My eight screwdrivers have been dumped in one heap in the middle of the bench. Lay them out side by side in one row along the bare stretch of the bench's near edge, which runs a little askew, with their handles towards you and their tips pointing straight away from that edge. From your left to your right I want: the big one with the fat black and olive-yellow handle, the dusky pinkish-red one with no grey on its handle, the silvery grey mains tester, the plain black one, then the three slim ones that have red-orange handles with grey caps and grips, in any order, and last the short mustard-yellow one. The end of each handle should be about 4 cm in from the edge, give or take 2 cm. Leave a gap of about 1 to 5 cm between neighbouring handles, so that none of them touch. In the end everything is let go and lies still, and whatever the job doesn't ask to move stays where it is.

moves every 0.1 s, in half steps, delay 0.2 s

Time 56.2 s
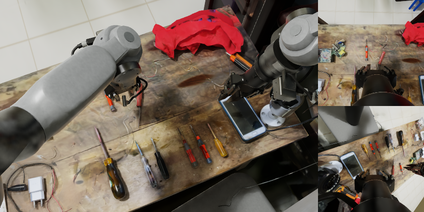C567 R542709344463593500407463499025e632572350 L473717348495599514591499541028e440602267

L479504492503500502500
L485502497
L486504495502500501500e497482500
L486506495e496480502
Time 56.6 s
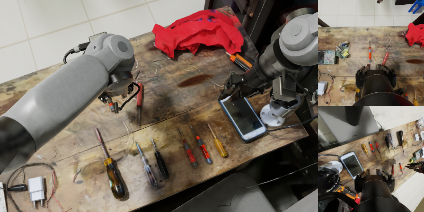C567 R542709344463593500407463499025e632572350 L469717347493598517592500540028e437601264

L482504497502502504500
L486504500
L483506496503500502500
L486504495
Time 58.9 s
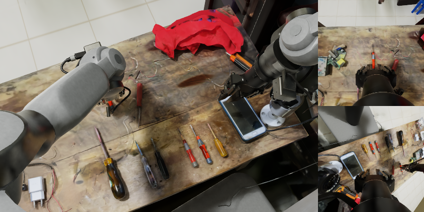C567 R542709344463593500407463499025e632572350 L462735354492598520592500539028e444608271

L497500498500500500483
L500500497500500500489
L497502498500500500489
L497502498499500502489
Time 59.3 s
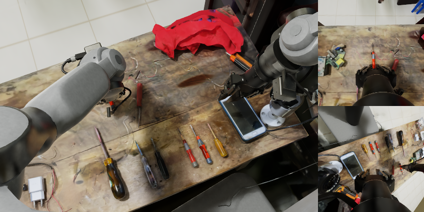C567 R542709344463593500407463499025e632572350 L462736355492598520592499539012e445607272

L497492498
L498482499
L502460501
L502442501
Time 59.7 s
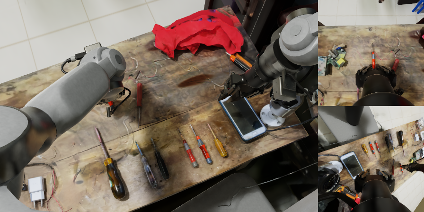C567 R542709344463593500407463499025e632572350 L461735354491598519592500539012e445606272

L503430502
L504428501
L504442501
L506456502
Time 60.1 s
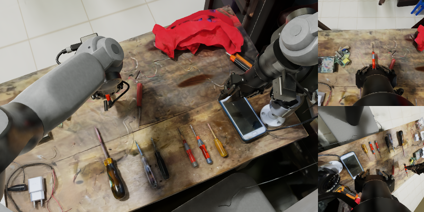C567 R542709344463593500407463499025e632572350 L461724354491598519592501540012e441600270

L506478499
L503492500
hold
hold
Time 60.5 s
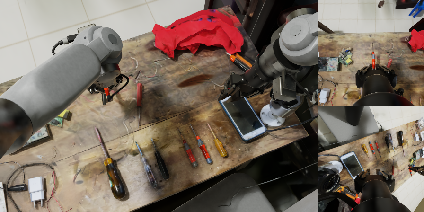C567 R542709344463593500407463499025e632572350 L462717354491598519592500539012e439595269

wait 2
L511500491
L523502482
L552506458
L574510437
L595514418
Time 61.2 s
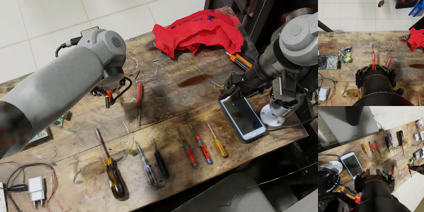C567 R542709344463593500407463499025e632572350 L465717351491598520592501540012e439595268

L602516408500504497490
L606516406e493544475
L606516406e498556479
L611520409500504497490
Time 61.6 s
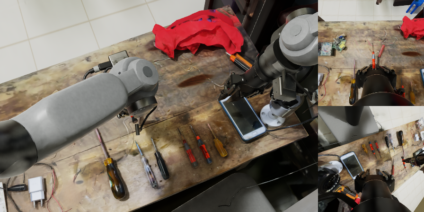C567 R542709344463593500407463499025e632572350 L481718336490597521592501540012e437598265

L608524410
L600536414
L594544419e527574500
L566548441e525570493
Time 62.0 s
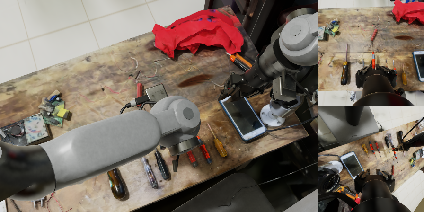C567 R542709344463593500407463499025e632572350 L501722319491597521592500539012e439608263

L549550459
L519540484
L507534493
L502522501
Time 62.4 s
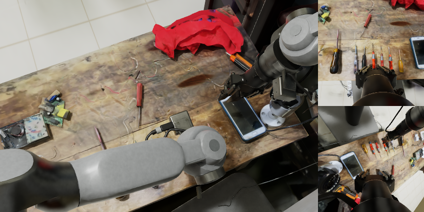C567 R542709344463593500407463499025e632572350 L513731309492597521593500538012e443619263

L503516500
L503508500500502500514
L503504500500502500514
L502502501501502498511
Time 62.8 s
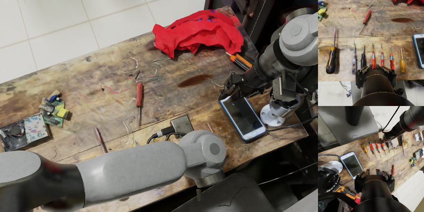C567 R542709344463593500407463499025e632572350 L513735308491598520593500538012e444621263

hold
hold
hold
hold
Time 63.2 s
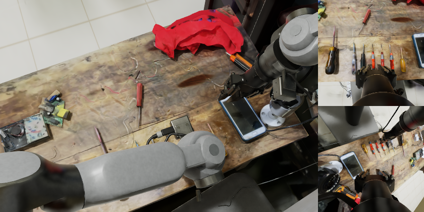C567 R542709344463593500407463499025e632572350 L513735308492598521593500537024e444621263

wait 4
L501490498
L501480498
L498458503
L495440511500502500500
L477432540500510500508
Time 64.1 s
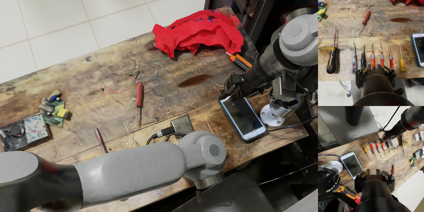C567 R542709344463593500407463499025e632572350 L513733307492598520593500537024e443619263

L459434564500514500508
L438452595502518501506e479458492
L427470610502522501500e484470491
L418486616504520501500
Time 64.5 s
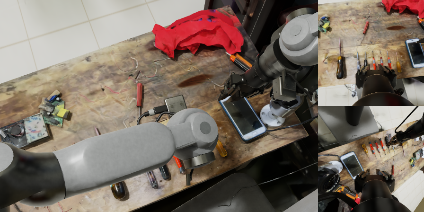C567 R542709344463593500407463499025e632572350 L508721316495598519596500527031e440610263

L417492618504522501500
L420500607500520503500
L427500600500518503500
L449502572502512501500
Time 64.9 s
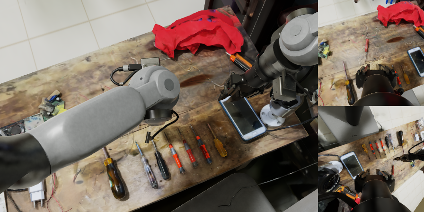C567 R542709344463593500407463499025e632572350 L493719337499598521600499509032e438605264

L462502547502504501500
L486502520e509474521
L496498509e507474517
L498498503
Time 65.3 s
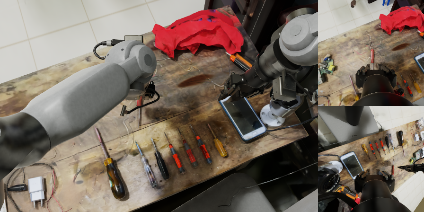C567 R542709344463593500407463499025e632572350 L485719350501598521600499501032e440603268

hold
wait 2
L502514511
L501528520
L498546528e534506539
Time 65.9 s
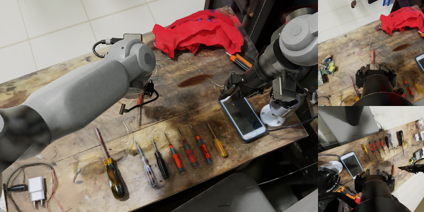C567 R542709344463593500407463499025e632572350 L484719351500598522600499501032e442600271

L497554532e543508547
L490550527
L491546520
L495540507
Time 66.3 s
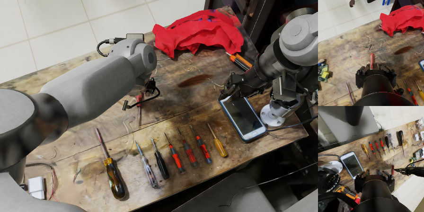C567 R542709344463593500407463499025e632572350 L485728357501598522600499501032e447602277

L497530505
L498520503e517498517
L499514502e515492518
L496504502499502502468
